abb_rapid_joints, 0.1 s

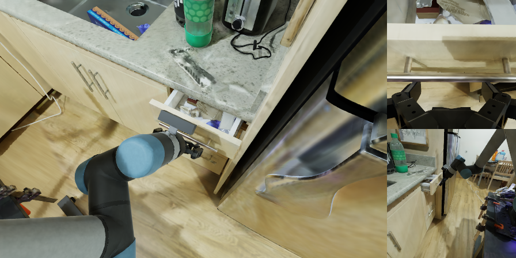R joints -216 -51 115 -177 -66 -43, 637 -169 40, 52 12 -85, 21 -98 -1, 84. Camera 457 -361 640, 34 29 -89, 64 -77 0
MoveAbsJ [-215.6,-50.8,115.3,-177.0,-66.1,-42.8], vmax, fine, tool0;
g_MoveTo 84.3;

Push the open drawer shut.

MoveAbsJ [-214.2,-49.7,112.7,-176.2,-66.6,-41.1], vmax, fine, tool0;
g_MoveTo 84.5;
